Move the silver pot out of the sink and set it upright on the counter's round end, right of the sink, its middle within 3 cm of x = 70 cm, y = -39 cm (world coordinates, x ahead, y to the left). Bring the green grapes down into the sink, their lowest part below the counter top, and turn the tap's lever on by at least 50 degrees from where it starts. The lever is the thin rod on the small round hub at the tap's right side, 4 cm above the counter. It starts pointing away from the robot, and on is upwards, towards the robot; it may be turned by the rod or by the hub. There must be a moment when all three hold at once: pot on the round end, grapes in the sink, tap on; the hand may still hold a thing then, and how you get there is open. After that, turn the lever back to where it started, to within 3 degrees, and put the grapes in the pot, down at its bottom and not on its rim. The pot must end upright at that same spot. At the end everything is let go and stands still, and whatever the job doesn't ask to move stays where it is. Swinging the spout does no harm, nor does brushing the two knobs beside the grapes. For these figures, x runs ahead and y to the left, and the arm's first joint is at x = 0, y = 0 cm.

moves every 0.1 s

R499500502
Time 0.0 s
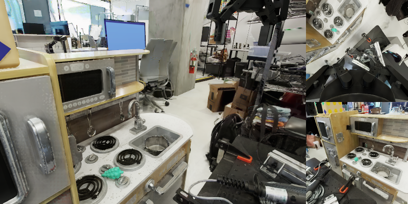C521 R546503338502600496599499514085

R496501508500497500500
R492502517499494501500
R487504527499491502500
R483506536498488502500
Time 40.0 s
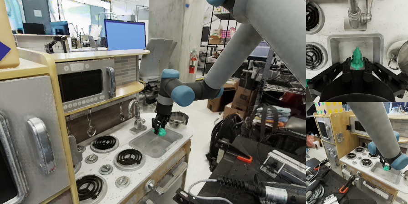C521 R514609437489599508563500578041

R529456540
R529456540
R518471527
R508485512
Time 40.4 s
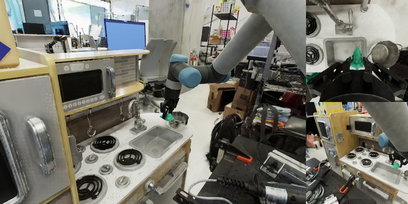C521 R523596449489599508563500578041

R501498502
R501498502
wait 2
R511502518
R535509554
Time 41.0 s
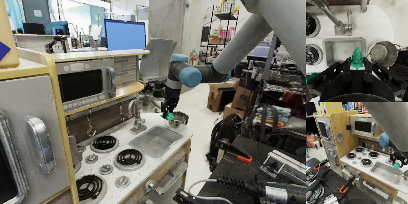C521 R525596453489599509563500578041

R560517584
R560519577
R535513540
R511506510
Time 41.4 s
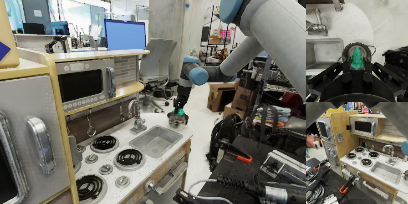C521 R541600475489599509563500578041

R501503498
R500503498
R500503499
R500502499
hold
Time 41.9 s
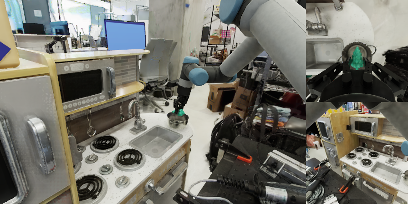C521 R542601475489599509563500578041

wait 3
R502505498
R504510496
R504515496
R502517498
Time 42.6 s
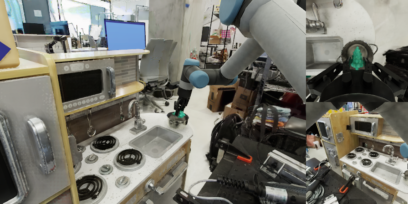C521 R542604474489599509563500578041

R501518500
R500518501
R499516502
R498516502
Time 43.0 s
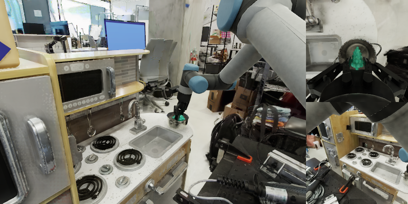C521 R542610474489599509563500578041

R498516502
R498517502
R498512502
R498508502
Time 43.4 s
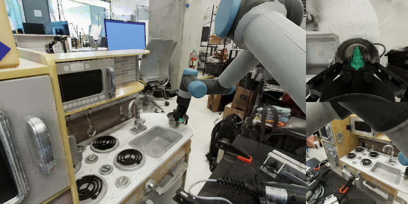C521 R542615474489599509563500578041

R498503501
R498502501
R498500501500500500514
R498500500500500500511
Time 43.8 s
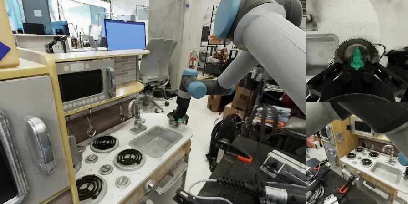C521 R542616474489599509563500578044

R498500500500500500511
R499501500500500500505
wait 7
R500494500
R501488499
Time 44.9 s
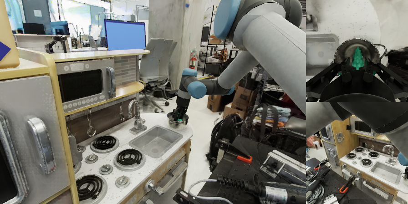C521 R542615474489599508563500578052

R501470498
R501456498
R506449490
R512452482
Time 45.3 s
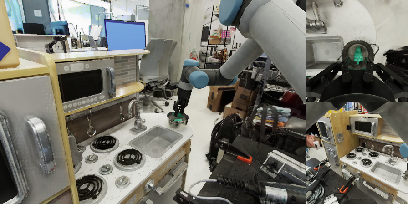C521 R543602472489599508563501578052

R517455474500500500533
R518455474501500500533
R512470483501500500531
R506485493501501500518
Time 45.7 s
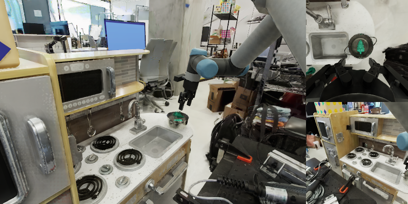C521 R547590464489599508563500578082

R501497501500501500506
R502498500
R502498500
R501498500
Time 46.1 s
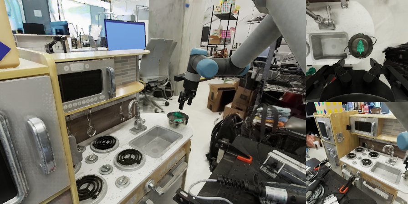C521 R547590464489599508563501577085

R501498501
R501498501
hold
hold
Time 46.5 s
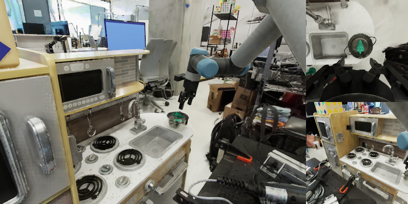C521 R548589464489599508563501577085

hold
hold
hold
hold
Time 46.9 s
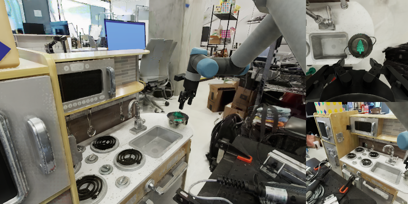C521 R548589464489599508563501577085

hold
hold
hold
hold
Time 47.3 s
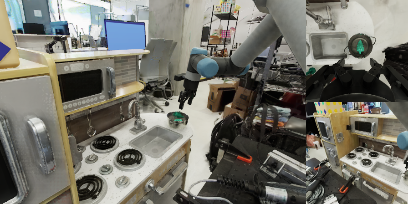C521 R548589464489599508564500577085

done
